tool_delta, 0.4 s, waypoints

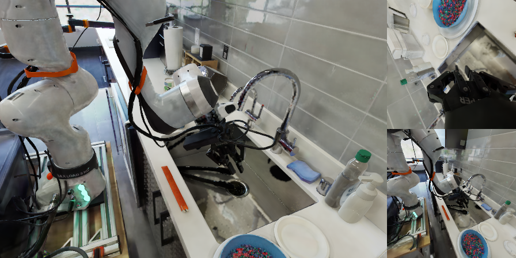R 160 492 504, 52 81 -29, -75 59 30, 27. Camera 806, 3 57 82, 100 -5 0

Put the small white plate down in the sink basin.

R536452635537506516499
